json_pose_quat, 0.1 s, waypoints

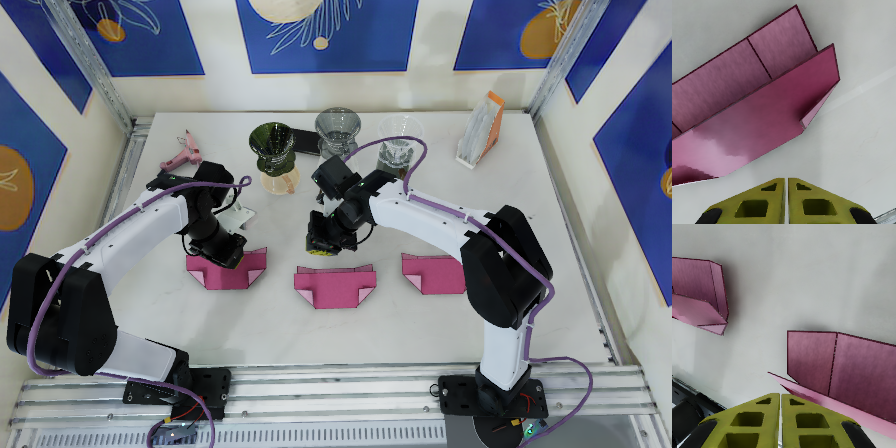R 263 50 99, -6 51 -86, 4 -86 -51, 0. L 235 220 92, 0 -15 -99, -44 -89 14, 0. Camera -124 -14 851, 52 2 -86, 3 -100 -1
{"right": {"position": [0.263, 0.050, 0.099], "rotation": [0.267, -0.963, -0.027, 0.024], "gripper": 0.000}, "left": {"position": [0.235, 0.220, 0.092], "rotation": [0.073, 0.972, -0.224, 0.015], "gripper": 0.000}}

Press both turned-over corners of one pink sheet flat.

{"right": {"position": [0.273, 0.121, 0.103], "rotation": [0.315, -0.949, -0.017, 0.013]}, "left": {"position": [0.231, 0.249, 0.102], "rotation": [0.124, 0.981, -0.145, 0.015]}}
